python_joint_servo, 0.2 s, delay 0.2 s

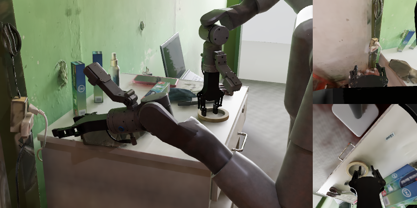R joints 117 57 -131 -119 8 9 67, 319 -222 40, 0 1 -100, 69 72 0, 37. L joints -11 10 0 -116 -11 54 -5, 570 226 146, 94 -13 -30, -14 -99 0, 72. Camera 76 1012 572, 30 -88 -38, -94 -33 0
right.servo_j([2.048, 0.999, -2.287, -2.082, 0.137, 0.160, 1.161])
right.gripper.move(0.037)
left.servo_j([-0.188, 0.171, -0.008, -2.018, -0.193, 0.936, -0.079])
left.gripper.move(0.072)

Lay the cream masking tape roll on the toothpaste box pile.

right.servo_j([2.051, 0.992, -2.292, -2.050, 0.100, 0.044, 1.163])
right.gripper.move(0.036)
